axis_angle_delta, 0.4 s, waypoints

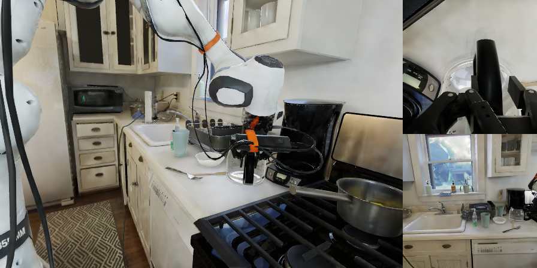R 563 -271 101, 39 18 -90, -42 91 0, 42. Camera -89 -449 344, 85 47 -22, 49 -87 4

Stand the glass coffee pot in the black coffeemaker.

position: 2.8 0.6 0.0; rotation: -0.09 0.25 -0.96 0.6; gripper: 4.3
